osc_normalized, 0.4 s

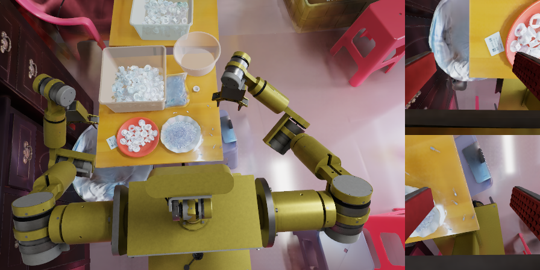R 472 -163 166, -1 3 -100, -24 -97 -2, 83. L 402 446 182, -3 2 -100, 2 -100 -2, 83. Camera -41 -17 1286, 33 -2 -94, -6 -100 0

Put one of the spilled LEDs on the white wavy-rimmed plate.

[-0.008, 0.296, -0.042, -0.031, -0.024, -0.150, -1.00, 0.000, 0.000, 0.000, 0.000, 0.000, 0.000, -1.00]
